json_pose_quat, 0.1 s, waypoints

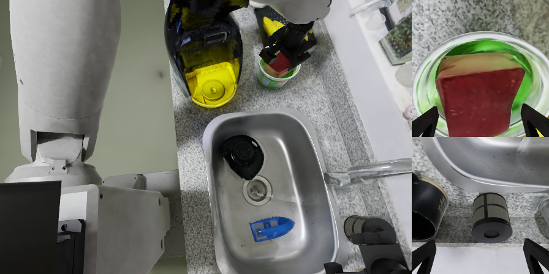R 637 -124 324, 35 0 -94, -1 100 -1, 88. L 594 467 268, 4 3 -100, -46 89 1, 83. Base. Camera 284 56 840, 4 29 -96, 99 -12 0
{"right": {"position": [0.637, -0.124, 0.324], "rotation": [0.176, -0.007, 0.984, -0.002], "gripper": 0.088}, "left": {"position": [0.594, 0.467, 0.268], "rotation": [0.025, -0.236, 0.971, 0.010], "gripper": 0.083}, "base": [0.000, 0.000, 0.000]}

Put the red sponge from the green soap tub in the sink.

{"right": {"rotation": [0.178, -0.010, 0.984, -0.001], "gripper": 0.090}, "left": {"position": [0.596, 0.466, 0.257], "rotation": [0.050, -0.226, 0.973, 0.012]}}
